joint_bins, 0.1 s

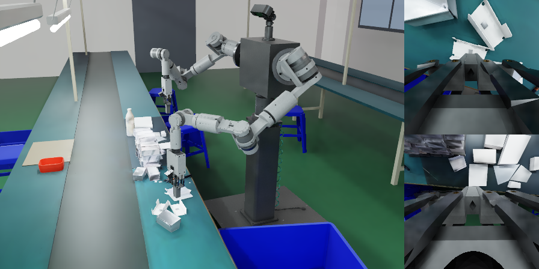R joints 127 -53 -83 -105 56 139 34, 367 -454 247, -1 2 -100, 1 -100 -2, 0. L joints 35 74 -35 -66 -55 87 -72, 525 285 81, 0 0 -100, 29 -96 0, 0. Camera 924 1745 915, -31 -89 -34, -94 33 0

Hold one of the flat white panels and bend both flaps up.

128 128 128 128 128 128 128 0 124 143 135 144 127 121 130 0
